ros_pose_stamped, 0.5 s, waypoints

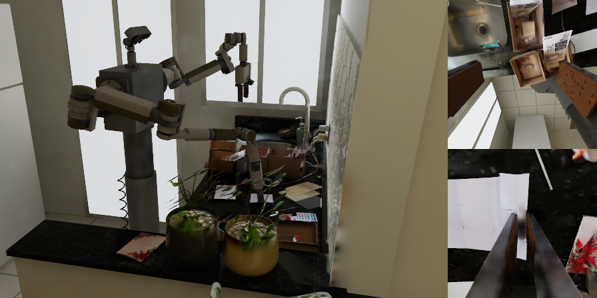R 631 -38 44, 18 5 -98, 28 -96 0, 8. L 411 375 398, 0 2 -100, 0 -100 -2, 84. Camera 1034 -1614 872, -32 88 -34, 94 34 0
right_pose: {position: {x: 0.6310, y: -0.0382, z: 0.0445}, orientation: {x: -0.986, y: -0.140, z: -0.091, w: 0.012}}
right_gripper: {position: 0.0082}
left_pose: {position: {x: 0.4110, y: 0.3749, z: 0.3977}, orientation: {x: -1.000, y: 0.002, z: -0.002, w: 0.012}}
left_gripper: {position: 0.0840}

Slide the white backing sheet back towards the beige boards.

right_pose: {position: {x: 0.6402, y: -0.0391, z: 0.0342}, orientation: {x: -0.986, y: -0.141, z: -0.091, w: 0.011}}
right_gripper: {position: 0.0000}
